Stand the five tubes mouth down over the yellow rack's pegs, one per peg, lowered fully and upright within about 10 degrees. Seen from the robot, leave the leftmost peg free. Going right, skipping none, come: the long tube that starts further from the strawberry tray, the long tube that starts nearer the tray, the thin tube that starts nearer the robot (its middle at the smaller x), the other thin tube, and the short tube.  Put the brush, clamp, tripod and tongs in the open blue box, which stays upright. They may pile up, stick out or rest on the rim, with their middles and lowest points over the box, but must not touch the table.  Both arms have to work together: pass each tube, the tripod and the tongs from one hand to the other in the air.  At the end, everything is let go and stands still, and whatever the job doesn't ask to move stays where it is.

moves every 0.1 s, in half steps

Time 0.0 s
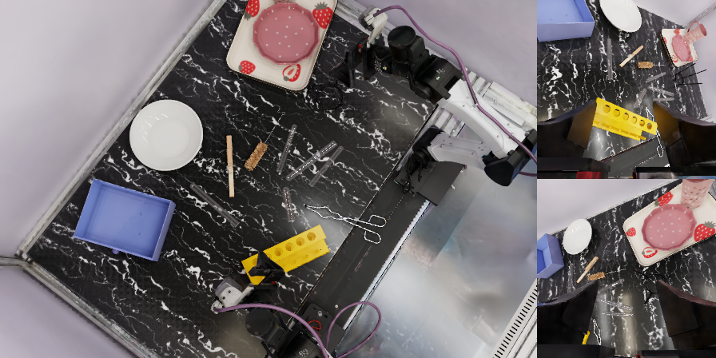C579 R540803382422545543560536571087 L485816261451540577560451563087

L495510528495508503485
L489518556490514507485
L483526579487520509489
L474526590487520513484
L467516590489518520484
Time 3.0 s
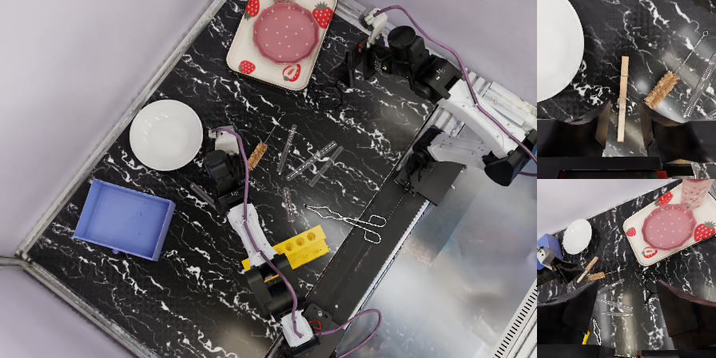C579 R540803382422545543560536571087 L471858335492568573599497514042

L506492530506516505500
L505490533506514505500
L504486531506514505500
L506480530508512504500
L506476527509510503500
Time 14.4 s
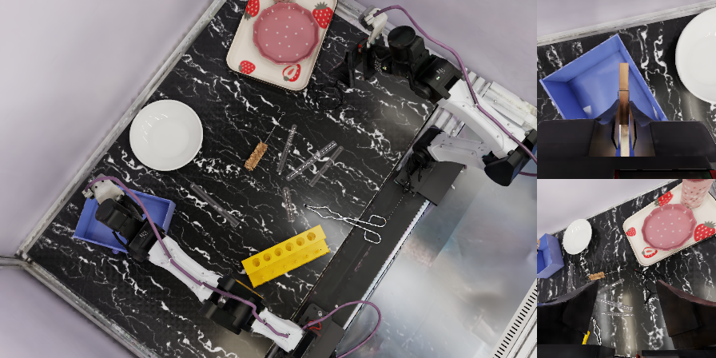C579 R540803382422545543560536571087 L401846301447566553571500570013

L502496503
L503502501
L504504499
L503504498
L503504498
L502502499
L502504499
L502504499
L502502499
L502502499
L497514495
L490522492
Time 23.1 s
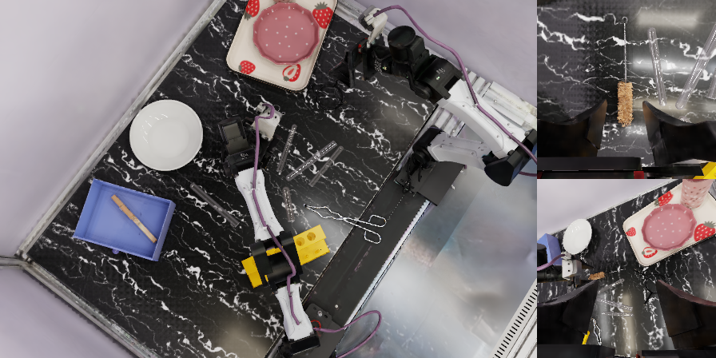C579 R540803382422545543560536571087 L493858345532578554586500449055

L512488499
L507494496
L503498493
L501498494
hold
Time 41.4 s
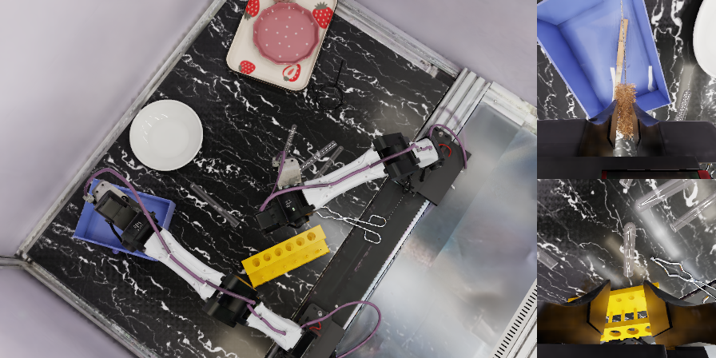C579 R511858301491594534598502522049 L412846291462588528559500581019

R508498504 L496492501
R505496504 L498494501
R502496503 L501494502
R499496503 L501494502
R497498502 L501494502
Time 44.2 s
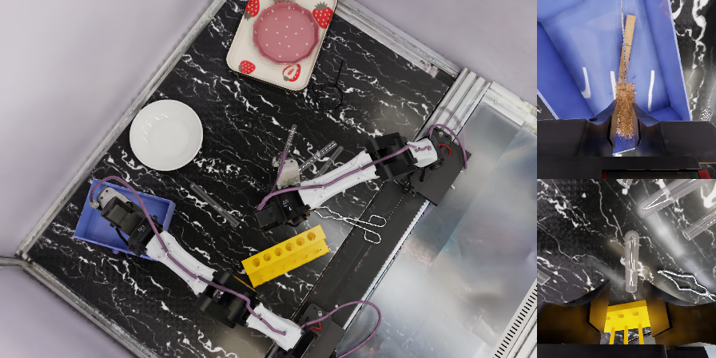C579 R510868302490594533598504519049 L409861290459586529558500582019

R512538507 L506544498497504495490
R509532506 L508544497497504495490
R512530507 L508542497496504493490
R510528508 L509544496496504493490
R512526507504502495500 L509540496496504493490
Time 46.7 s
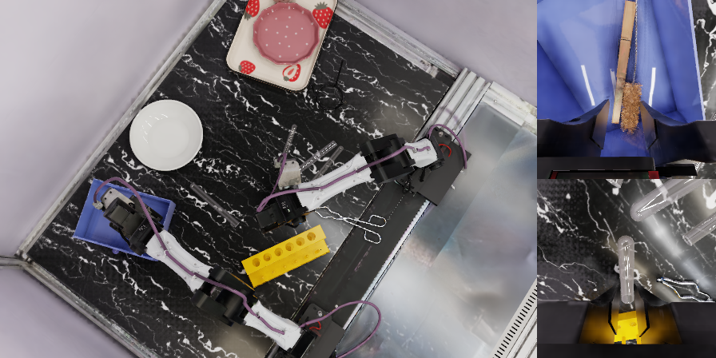C579 R512873303493594534598501517019 L410868290461588528559500581047

L500494500
R499486498 L502482499
R499474498 L505472497
R499450498 L512440492
R501428497 L514406488
R491396518503484505490 L528370495508506494500
R481368540508470509490 L539346505514514488500
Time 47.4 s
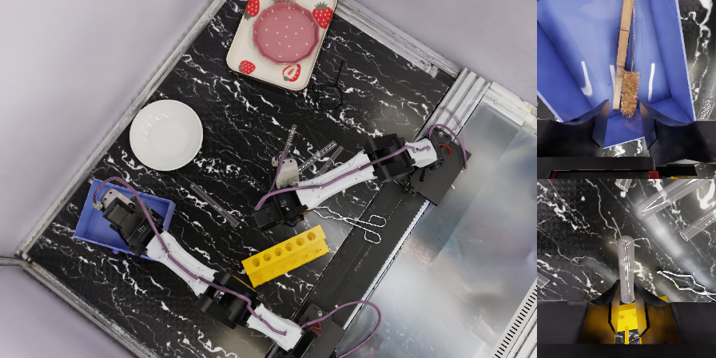C579 R510866303492594534598502519019 L413859289464589528560499580047

R473358557513456513490 L568350514517520479505
R469358565518448516490 L596372513515524468505
R471378561524444518490 L622400509511526459506
R475396553527442515490 L636416512509526456500
R473416542527446515490 L635432514508524458500
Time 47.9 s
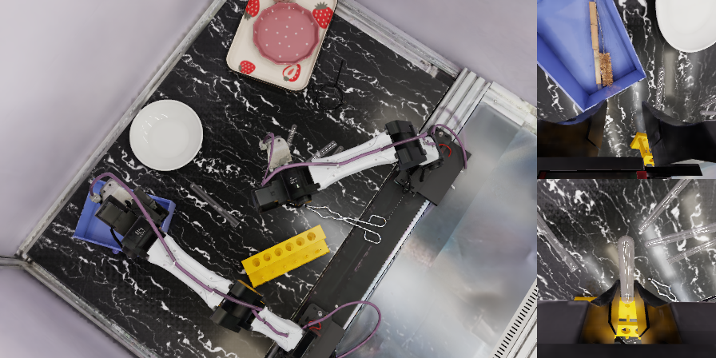C579 R505846313476589538591507541019 L423837292477589540566484574053

R471424532526450516490 L633440518507522461500
R465430526522454519490 L624444520508520466500
R464432522521456520490 L616444518508518468500
R463436520519458521490 L612448519508516468500
R466440521519460521490 L612450519508514468500
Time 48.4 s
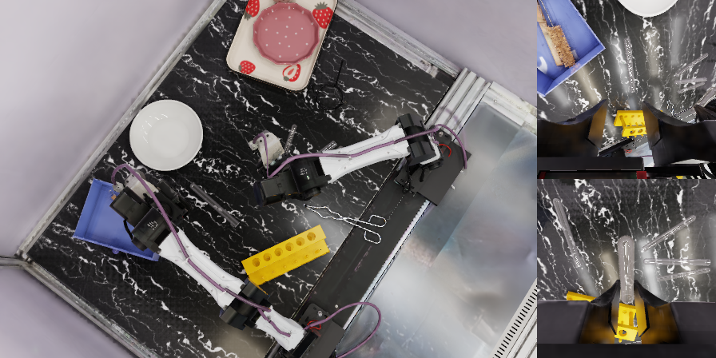C579 R500835317459582540575505566019 L444828296501590544570468564054

R467448512521460520490 L613456520509514467500
R468452502521460520490 L616460521508512466500
R465456495519462521490 L616464521508512466500
R472470483520462523490 L620478520506512462500
R476480472520460523490 L622492519504512459500
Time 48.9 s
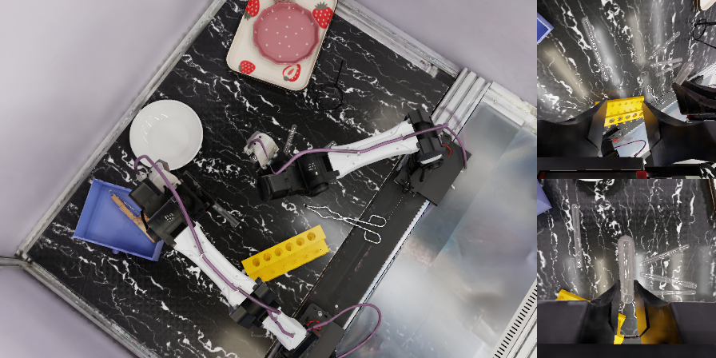C579 R497832319447575539560501580019 L461822300518586548569454556054

R481486462518460524490 L617498520504510459500
R480486453519456528490 L612506523504510459500
R477488452520454530490 L610510527505510461500
R477484460516462528490 L586508526505508468500
R475480459516462530490 L572514531507506471500
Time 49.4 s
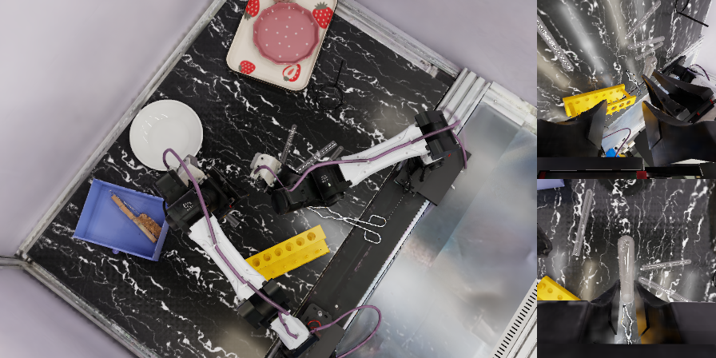C579 R499836313435568533540493592019 L479825303538581545562441552054

R474480458515462533490 L560520534507506471500
R481484462516462530490 L552532535506504477500
R481478462513464530490 L547532533505502482500
R476466468506474527490 L535528530504500488500
R476462475502482525490 L528522527504500492500
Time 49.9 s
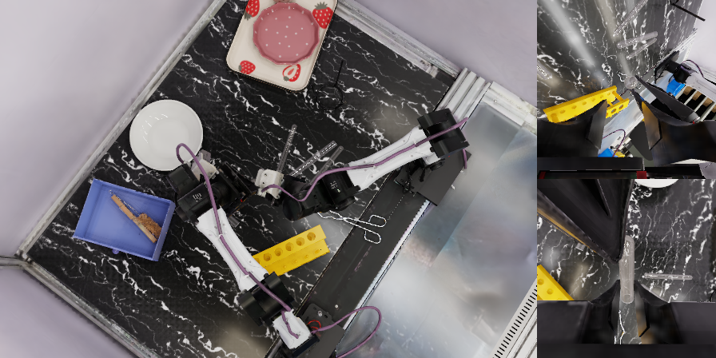C579 R499839310426561527524486596019 L487831307546577544558436550054

R478462479499488520490 L521514524505498494500
R484468480498492518490 L522514521504498495500
R490472482496492515490 L524512518503500493500
R490474482496494515490 L523508516504500495500
R492476484496494512490 L522508514504500495500
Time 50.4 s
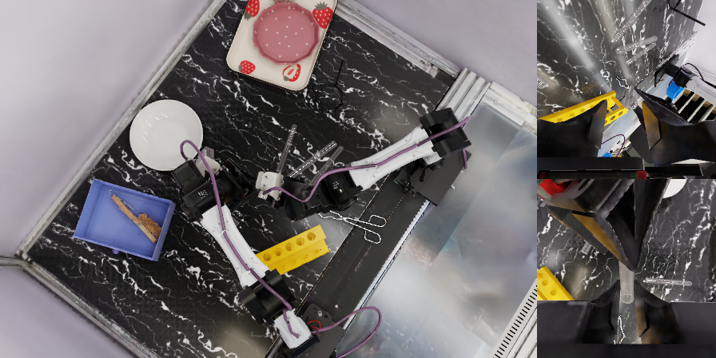C579 R497837308422557525521486597019 L488835311545576546558436550054

R489480488495496511490 L522510511503500493500
R493488493497498507490 L521510513501500494500
R496498498 L520504511501500494500
R500504500 L517502508501500494500
R502506499 L515502504501500494500
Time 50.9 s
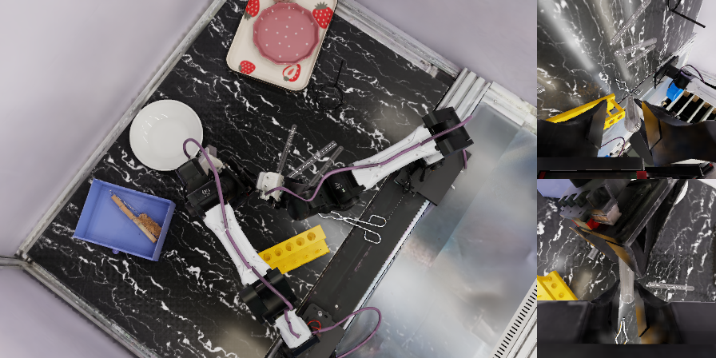C579 R496834307419554523520489597019 L490836312545576546558435550054

R503506501 L513502501501500494500
R502504499 L513500501500500493500
R502504499 L514498500501500494500
R502504499 L513498501
R502504499 L510498500
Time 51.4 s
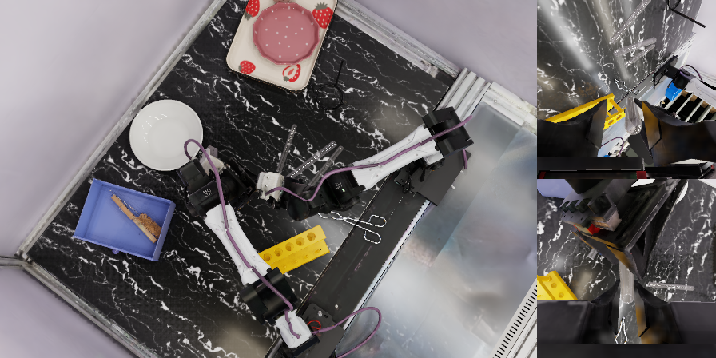C579 R496834307419554523520489597019 L491837312546576546557435550054

R500504500 L507496503
R502504499 L501496502
R502504499
R501504502
R501504502
R501504502
R501504502 L501494502499500503500
L504488502499498506500
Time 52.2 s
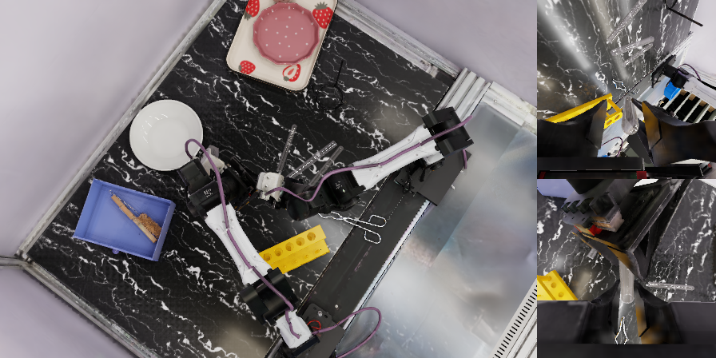C579 R496834307419554523520489597019 L491836312547575547556434550054

L504488502499498506482
L501490502499498506482
L496496501497498507487
L493502500496498505500
L493504500496500505500
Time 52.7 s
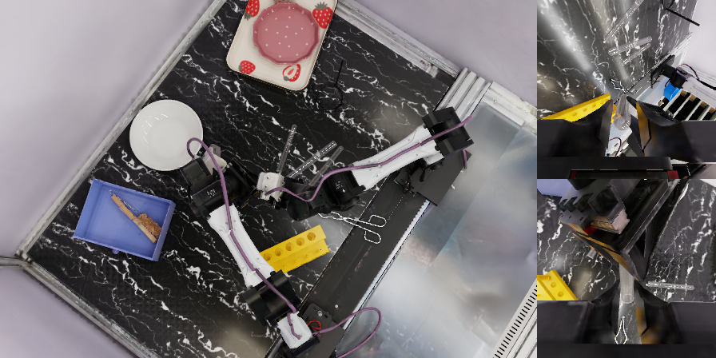C579 R496834307419554523520488597019 L493834313546575547557434549036

L494504499
L496502501
L497502499498500501472
L500502500498500501472
L500504500499500498480
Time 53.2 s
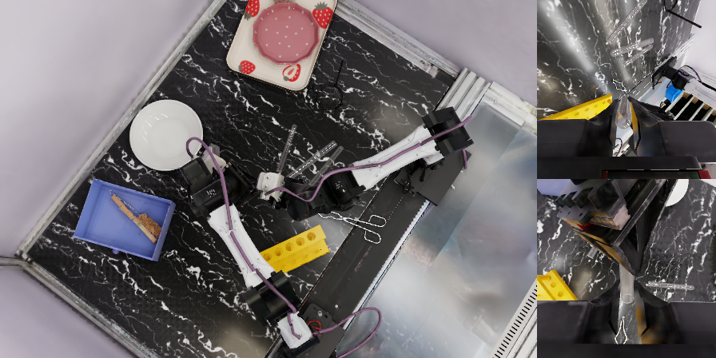C579 R496834307419554523520488597019 L492834313544576547558435550019

L502504499499500498490
L502504499499500498490
L502504499499500498490
R501500497500500500528
R501500497500500500528
R503498498500500500524
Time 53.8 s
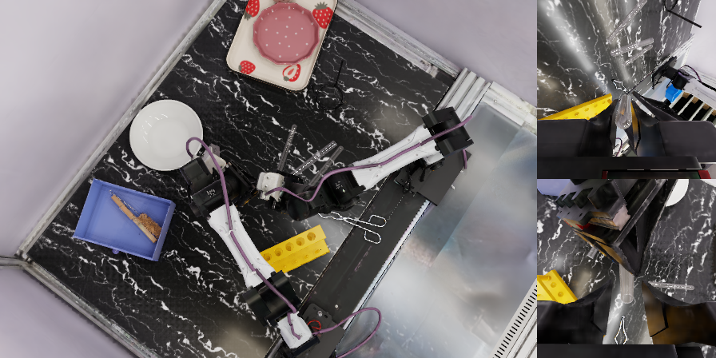C579 R496834307419554523520488597044 L492834313544576547558435550019

R506496498
R518488495
R532480490
R549464484
R564448481
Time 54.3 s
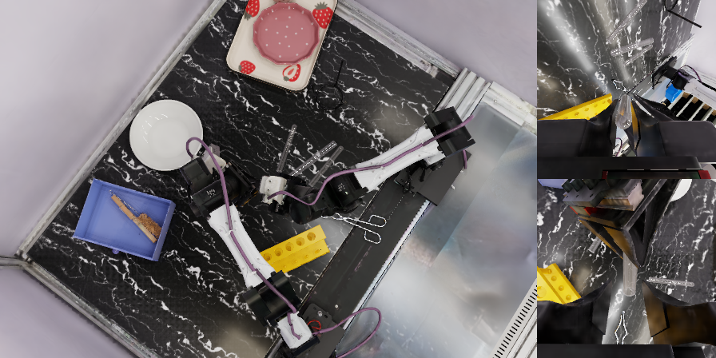C579 R500834304420556521517487598045 L492834313544576547558435550019

R568428500500494500500 L507480486506502505490
R565418521502486496500 L513458469513504513490
R550426546505474489500 L522438451519506521490
R536436553507460486500 L527416443527506530490
R521456563508450480500 L529408444531508535490
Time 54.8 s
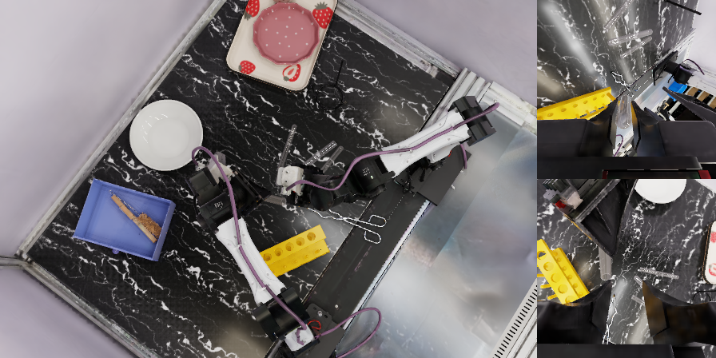C579 R509822310420559514507487599045 L496827305541576550562436546019

R512470560510442479500 L531418445529506539490
R508488550511436478500 L535440445523506538490
R504498541510432479500 L537458444519504538490
R501508533508432480500 L539472444517504539490
R499516530508432483500 L543476446515502540490
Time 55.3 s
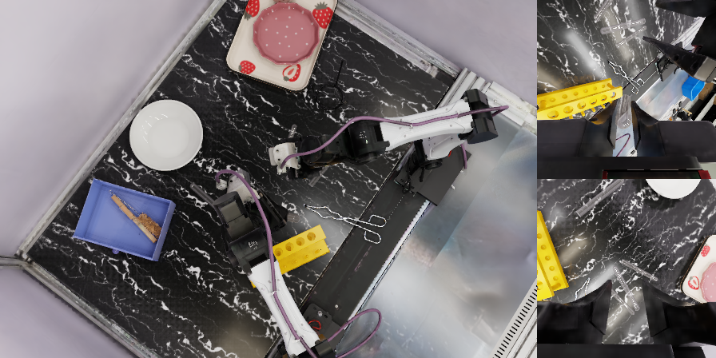C579 R510824324430571496477483596045 L507815293529577557575445536019

R493528522508432483500 L544488451514502541490
R491544516508430480500 L545498455514498541490
R491552511507432478500 L541514460511496541490
R492552510507432478500 L537524465511492541490
R493550507505434479500 L532530476509490542490
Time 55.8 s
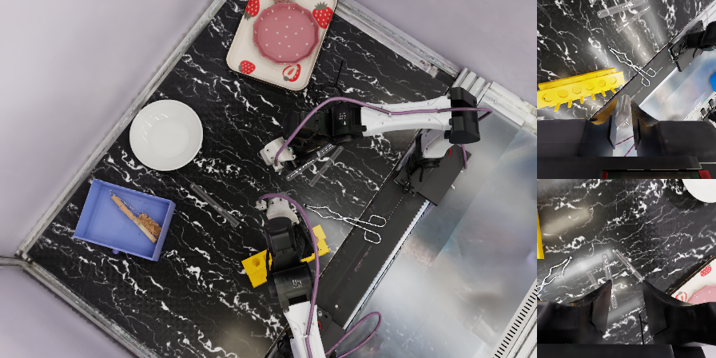C579 R509835331446582480446484582045 L521816280516579559588462527019

R495550506505434479500 L526536485509488542490
R495554503505436479500 L520540494509488542490
R499556503504436478500 L513546498511486541490
R503556501504440478500 L504544507511484538490
R503550498503444479500 L498536511512484533490
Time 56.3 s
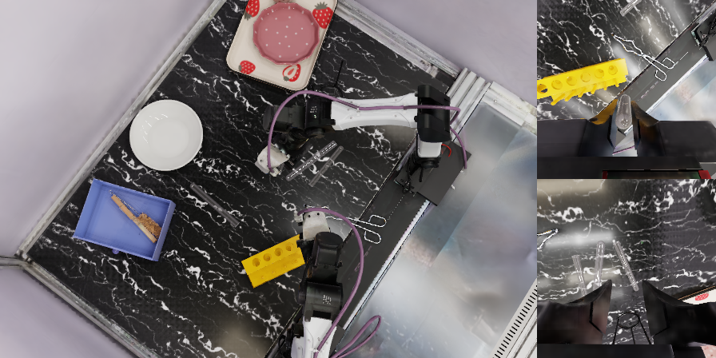C579 R508847335467590471420491560045 L531826274501582557596483522019

R507536496500454483500 L489522520514482527490
R507528493497460485500 L486514522513484523490
R507520493497466488500 L486512522513486520490
R504518492497470488500 L489512520511488517490
R506518491497474488500 L491514518510490515490
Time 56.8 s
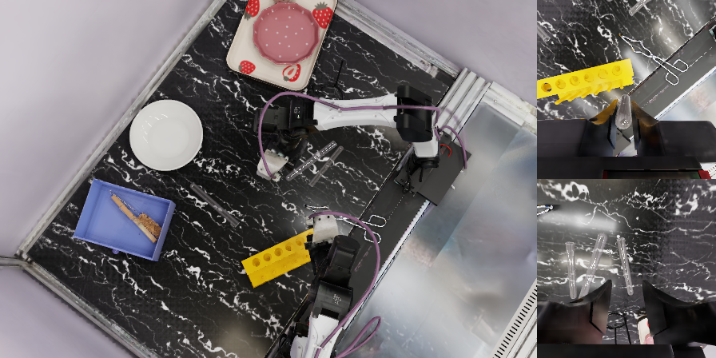C579 R508853336480593469410496544045 L532830273491581558597494523019

R508512490494480492500 L489508520510490510490
R509510489494482492500 L489510520510490510490
R508510490494482492500 L489512520510490510490
R508514490495482489500 L492516517509492513490
R508514490495484489500 L492514517508492512490
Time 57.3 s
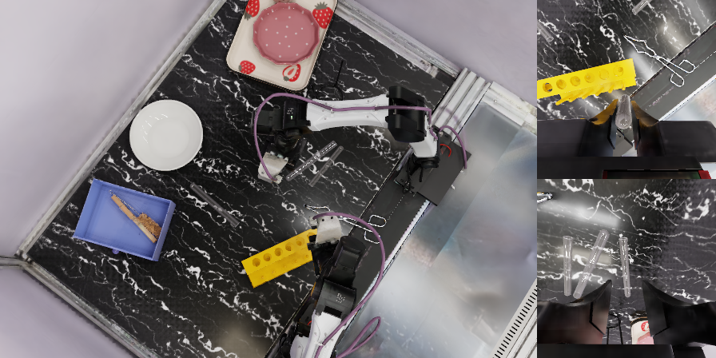C579 R508857336487594468406499535045 L532833273487580558597499523019

R509510489494488492500 L491508518508492509490
R508502490496492493500 L489502520511492505490
R505496489494494495500 L489500520511492505490
R506496491494494495500 L488500518511492505490
R506496491494496495500 L490498517511492505490
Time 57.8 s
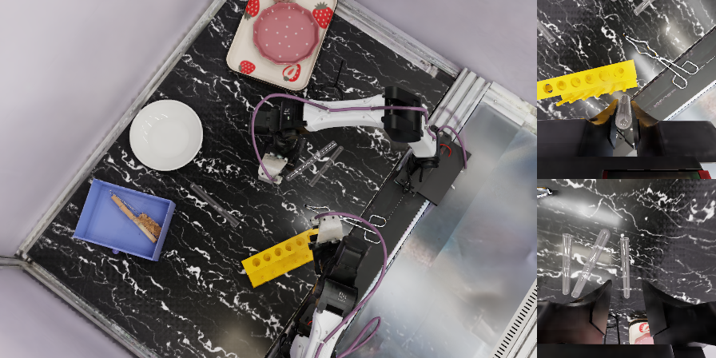C579 R508857336490594468405501532045 L532834274485580558597501524019

R508498490494496495500 L491498516509494503490
R508498490495496496500 L495496511506496501490
R504500492494498499500 L497496507
R503500493 L499496503
R501500494
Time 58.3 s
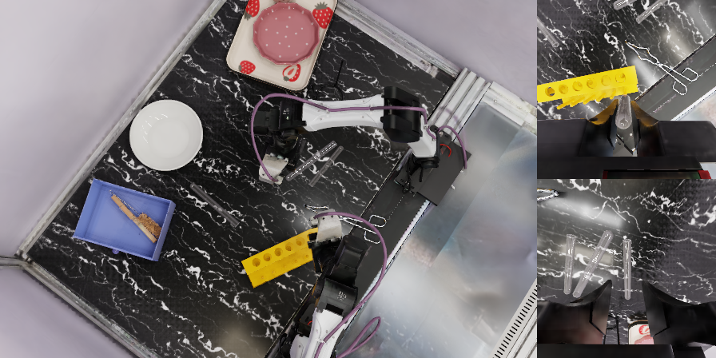C579 R509857335491594466405502531045 L531834276482577561597501526019

hold
hold
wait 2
R499516503 L498508504500500500490
R497532502 L496516508503500501490
R494546502503502501500 L497522507
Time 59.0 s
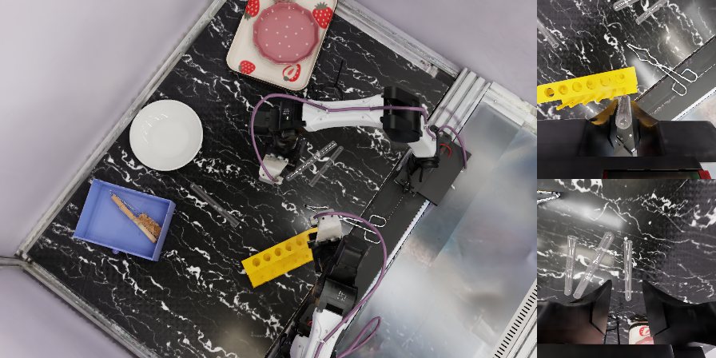C579 R509858335492593465405503530045 L531834276482577561596501527019

R491558501 L498526504
R489548502 L498518504
R488544503 L498508504
R488538503 L498504504
R492538503 L498506501
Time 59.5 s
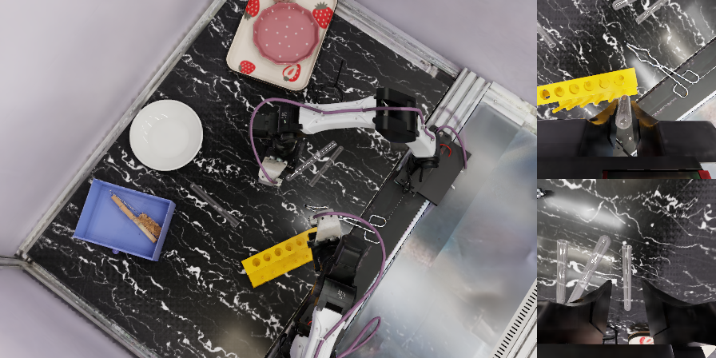C579 R508865335492593465405503530045 L531836277482577562596501527019

R494534502 L497506499
R495532503 L496506498
R494528502 L496504498
R497530502
R498528501
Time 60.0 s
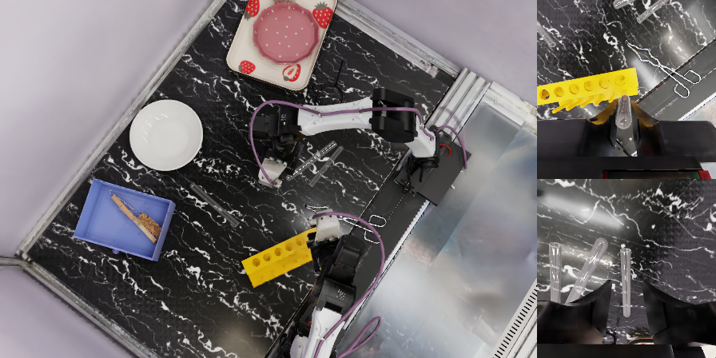C579 R508868335491593465405502530045 L531837276482577562596501527019

R498530501
R498528501
R498524501
R498520501
R498516501
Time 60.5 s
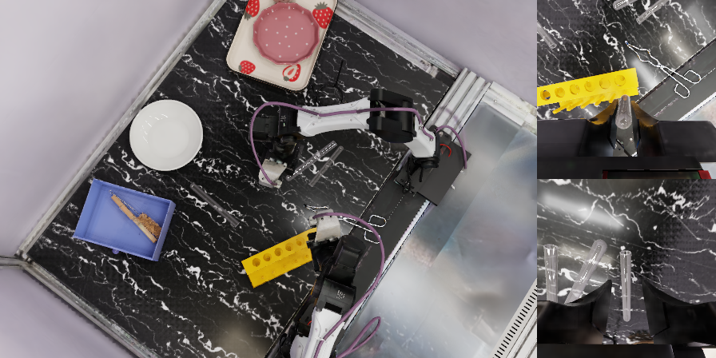C579 R508871335491593465405502531045 L531837276482576562596501526019

R499516503
R501514502
R501508502
hold
hold
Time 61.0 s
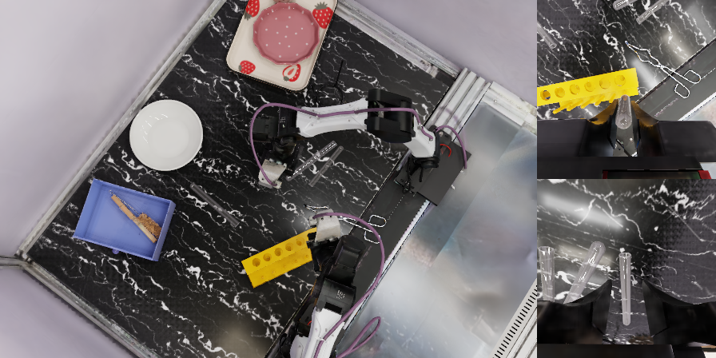C579 R508873335491593466405502531045 L531837276482576562596501526019

hold
hold
hold
hold
hold
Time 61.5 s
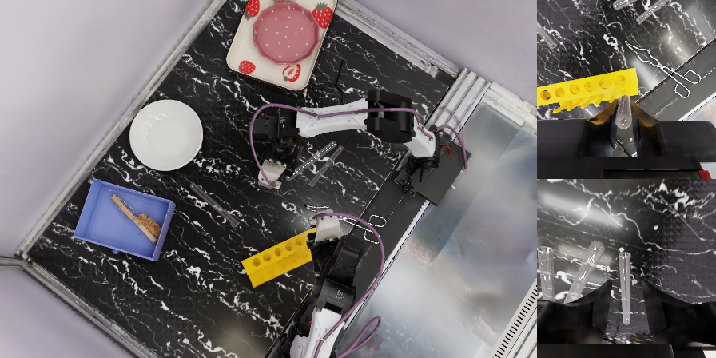C579 R508873335491594467405502531046 L531837276482576562596501526019

L500508500
L502516499
L502516499
L501514502
L502510503
L503510505
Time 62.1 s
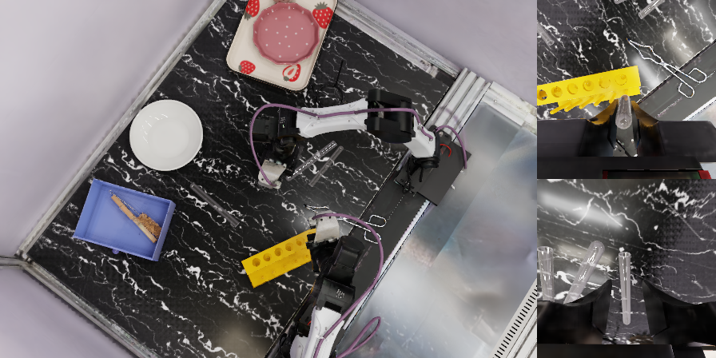C579 R508873335491594467405502531046 L531840276482577561596502526019

L502512503
L503512505
L503510505
L503504505
L503498505
